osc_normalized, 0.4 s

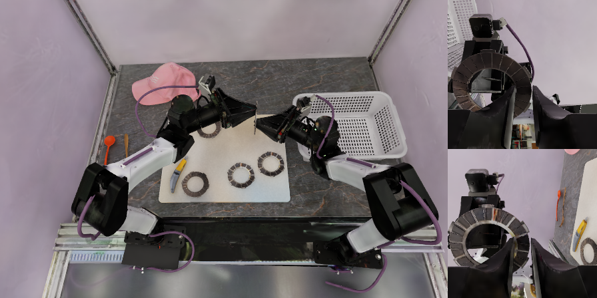R 323 -11 230, 50 86 2, 8 -2 -100, 20. L 315 19 306, 49 -87 4, -7 1 100, 19. Camera -133 5 945, 44 10 -89, 11 -99 -6

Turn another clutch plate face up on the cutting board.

[-0.002, 0.000, 0.012, 0.015, -0.012, 0.000, 1.00, -0.001, 0.001, -0.002, 0.012, 0.015, 0.000, 0.03]
